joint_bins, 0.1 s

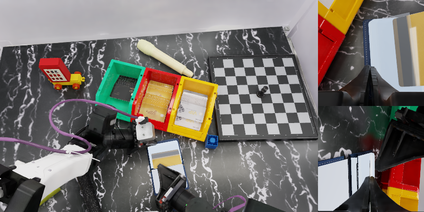R joints 59 111 16 78 9 -72, 246 -13 36, 62 73 -29, 38 5 92, 0. L joints -28 115 55 18 52 35, 333 -1 27, 5 -91 -41, -100 -6 0, 0. Camera 133 -8 753, 40 -2 -91, -7 -100 -1

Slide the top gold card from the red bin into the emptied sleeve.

127 128 129 127 127 128 0 128 128 128 128 128 128 0
